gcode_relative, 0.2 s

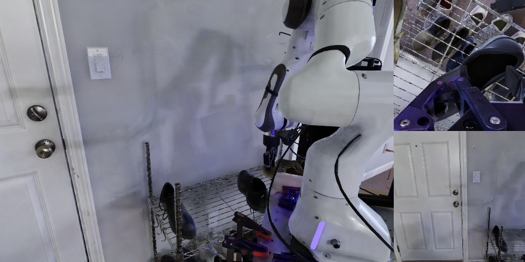R 166 -481 -49, -5 -1 -100, 19 98 -2, 50. Camera 86 527 471, 39 -86 -34, -91 -41 0

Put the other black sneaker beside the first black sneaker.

G91 G1 X9.8 Y13.1 Z1.7 A1.2 B1.0 C8.5 S49.6
